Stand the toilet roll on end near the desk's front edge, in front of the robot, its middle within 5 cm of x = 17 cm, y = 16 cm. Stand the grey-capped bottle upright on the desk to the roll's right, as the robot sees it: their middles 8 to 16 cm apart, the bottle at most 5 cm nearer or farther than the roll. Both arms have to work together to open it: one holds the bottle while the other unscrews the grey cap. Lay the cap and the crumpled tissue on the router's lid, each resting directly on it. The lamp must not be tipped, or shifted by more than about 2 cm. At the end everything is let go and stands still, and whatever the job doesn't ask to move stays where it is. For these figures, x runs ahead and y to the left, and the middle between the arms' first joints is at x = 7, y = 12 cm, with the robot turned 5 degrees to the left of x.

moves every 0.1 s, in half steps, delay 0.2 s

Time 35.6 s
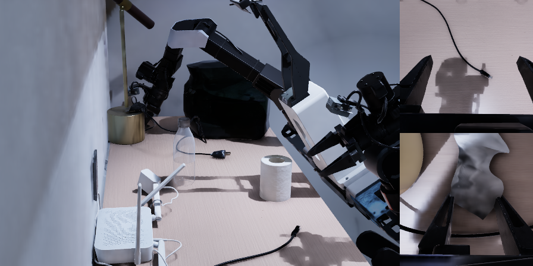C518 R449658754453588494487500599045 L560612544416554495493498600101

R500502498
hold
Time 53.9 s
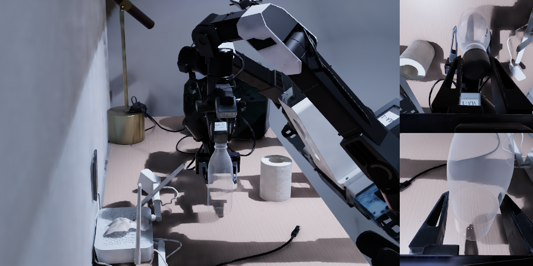C518 R513636576507520402400501493057 L512610576501600499401501489030

R510498521502494500490 L414526476498516516490
R517494540502488500490 L409558469494530515490
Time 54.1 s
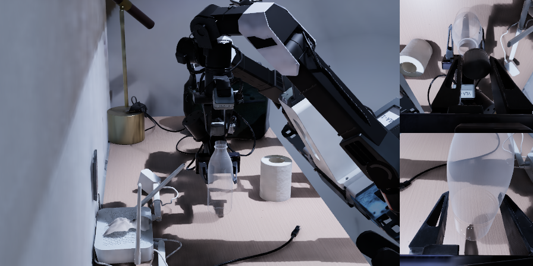C518 R513636576507520402400501493057 L508606575497600499401497490030

R525490575502480498490 L409580465492534515490
R527490598502476500490 L416586464490538513490
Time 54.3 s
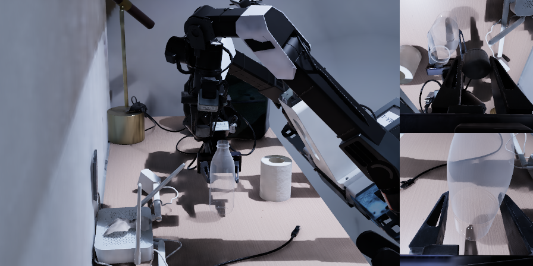C518 R515636578511520403401500489057 L500608573490599499401490500030

R531496612506474501490 L420588460490540513490
R537500615506474499490 L420588460492540513490
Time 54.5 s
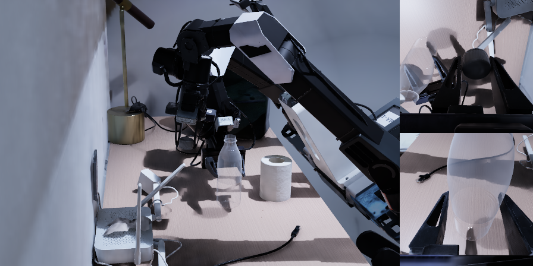C518 R519634585520519404402500480057 L491614571483599498402484515030

R541500616504474498490 L422590461492538513490
R545502614504474498490 L422590459492538515490
